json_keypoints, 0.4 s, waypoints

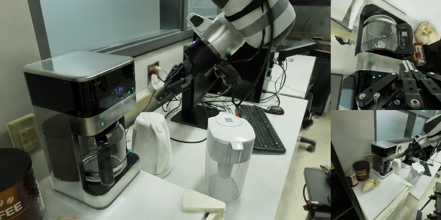R 616 -5 418, 63 35 -69, -47 88 1, 0. Camera 407 512 654, 31 -84 -44, -94 -35 0
{"arm": {"points": [539.4, -47.1, 501.0, 620.3, -14.2, 418.1, 610.9, 3.6, 418.4]}}

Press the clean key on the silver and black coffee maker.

{"arm": {"points": [545.0, -35.9, 512.2, 627.3, -4.8, 430.0, 618.1, 13.0, 430.0]}}
